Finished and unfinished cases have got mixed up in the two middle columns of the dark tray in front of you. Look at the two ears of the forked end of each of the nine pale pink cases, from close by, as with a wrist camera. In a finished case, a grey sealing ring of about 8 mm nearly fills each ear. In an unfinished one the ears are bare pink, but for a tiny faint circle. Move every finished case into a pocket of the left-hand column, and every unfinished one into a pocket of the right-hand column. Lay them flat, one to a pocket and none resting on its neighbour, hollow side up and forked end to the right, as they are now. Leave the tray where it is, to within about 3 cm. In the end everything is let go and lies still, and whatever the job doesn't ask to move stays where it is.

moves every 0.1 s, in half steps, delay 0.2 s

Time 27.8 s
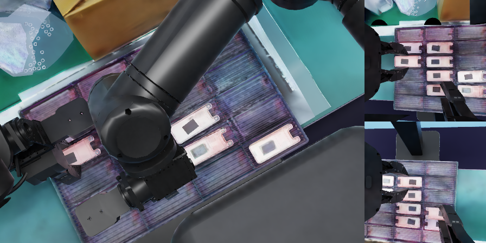C582 R486680250499600501447499585049e527587306 L440679257500600502549502413043e400568204

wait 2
R500510500 L502510500
R500520500500500498500 L502518500
R504520499 L502518500498500500506
R502514500 L498514500
R502508498500498500484e504520499 L498508502500500500514
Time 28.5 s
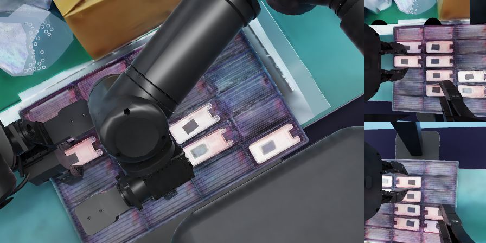C582 R485682250500600501447499585049e527589306 L441681257500600501549501413043e400569205

R502504498500498500484e506520499 L498506502500500500507
R501500496498500498488 L498502502
R502498500498502498491 L498498500
R509490502500500500491 L498492500
R513482505500500500491 L498488500
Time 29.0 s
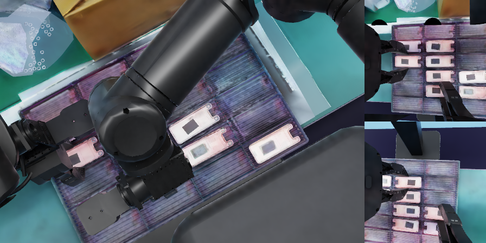C582 R485683250500600500447500585042e528592306 L441682257500600501549501413051e400569206

R531478518 L498486500
R545476529 L498486502
R554482533 L498486502
R554486533500502502490 L498486502
R556490533 L505484503
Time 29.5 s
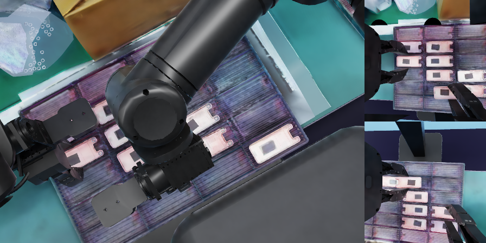C582 R493679254500600500447500585042e535590310 L441680257500600501548501413051e400568205

R558492530500502500490 L513484503
R558494532 L530486508
R559496534500502500490 L545488509
R559498534 L553492509
R560498530 L553494509
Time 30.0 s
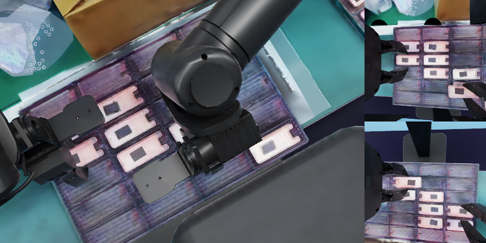C582 R508677262500600500448499585042e550588318 L445676257500600501549501413051e401567208

R559500528 L551498509
R560500530500502498490 L551500509
R557500528 L551502509500498500500
R555502529 L549504510
R550504524498502500490 L541506509
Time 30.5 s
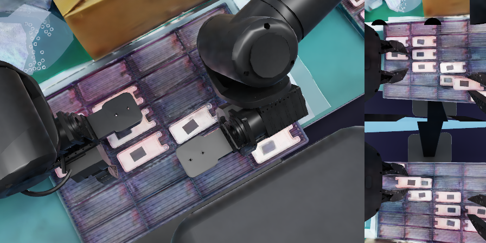C582 R523676271500600501449500586042e569589322 L459676258500600501549500413051e405568220

R543504519e561482499 L536506506
R532504515e543474501 L530506506
R526500517 L526506507
R523502511 L520504506
R520504508 L517504504
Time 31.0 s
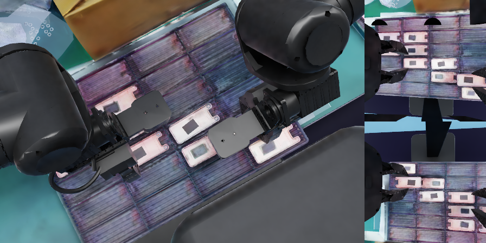C582 R533677277500600500450500586043e584587322 L469677259500600500550500413051e409570229

R511502504e512482499 L509504504
R509502502e507474503 L507504505
R510502508502502500490 L509504504
R513504505 L511506504
R513504503 L509506502
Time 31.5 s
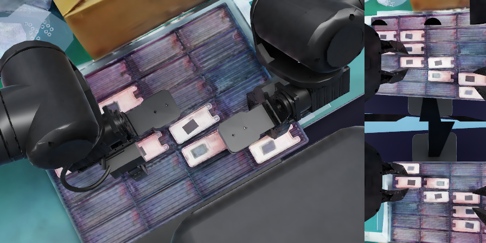C582 R537678279500600500450500587043e589584321 L472678259500600501549501413051e411570232

R508502500 L504504501
R506504501e506482501 L504506501
R507508503e506480501 L504510501
R507504503 L502508500
hold
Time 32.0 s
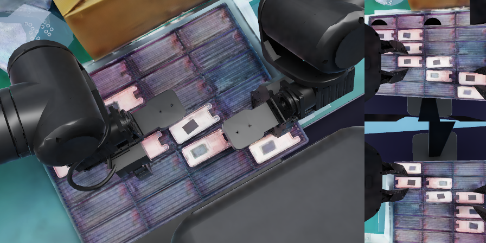C582 R539679280500600500451500587043e591583321 L474679260500600501549501413051e412571234

hold
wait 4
R500510502 L500510500
R500518502 L500520500
R503518497498500500506 L500518498
R503514497 L500512498
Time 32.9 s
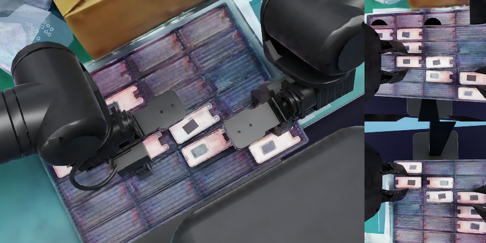C582 R539681280500600501451499587043e591582321 L474681260500600501549501413051e412572234

R502508498500500500514e493488504 L500506500500498500483
R502504498500500500506e489482505 L502502500500498500483
R500498502 L502500498500500500487
R500496500 L503498495500500500491
R500490498 L500486490500500500492
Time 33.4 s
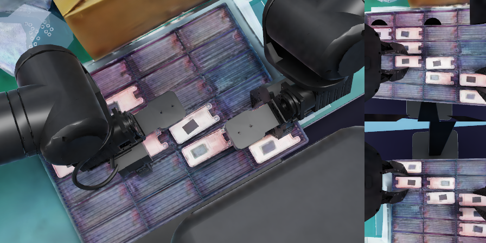C582 R539683280499600500451499587050e591581321 L473683260499600502550502413043e412574234

R500484500 L497476484498500500492
R488480503 L487472468
R480480502e473472506 L483472451
R457484501e445470510 L480478437
R445486500 L480486435
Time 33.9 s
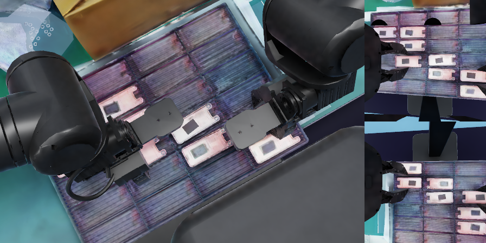C582 R539680279500600500451500587049e589579321 L472679255500600501551501414043e410571231

R434488500 L479490433500502500490
R430490499 L479492431e470510437
R430494499 L479496433
R432496499 L481500434
R432496497 L483502442
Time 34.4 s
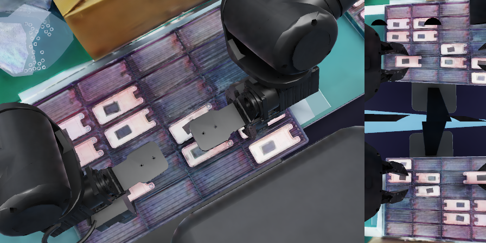C582 R524677278500600500451500587049e573574323 L467676238500600501550501414043e403571216

R431496495 L485500452500502500490
R431498495 L488502464
R431498495 L491502467
R433500492 L492502473
R433500492 L495504477
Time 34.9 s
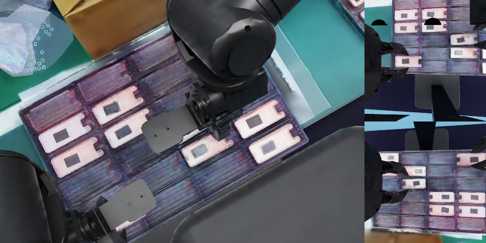C582 R507676278500600500451500587049e557572321 L463677226500600501550501413043e399574203

R435502492 L496504480
R433502494e446516479 L496502482e499494488
R435504494e448518479 L495504485e500492490
R436506489 L495504489
R445504492 L497506488
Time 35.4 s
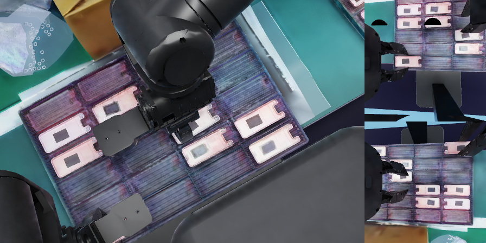C582 R491676277500600501451499587049e543573316 L462678221500600501549501413043e398576197

R454504494 L498508492
R464504496 L500506492
R470504494 L499502496
R476504495
R481504496 Le501486506
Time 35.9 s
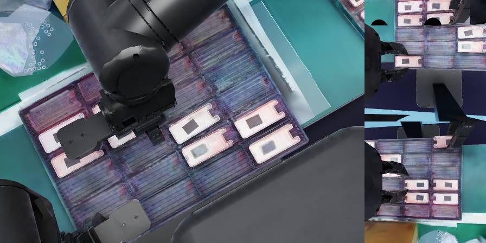C582 R479678275499600500451499587049e534575311 L461679219500600501549501413043e397576195

R485504497 Le502484508
R485504495
R487504495
R489506496
R489508496
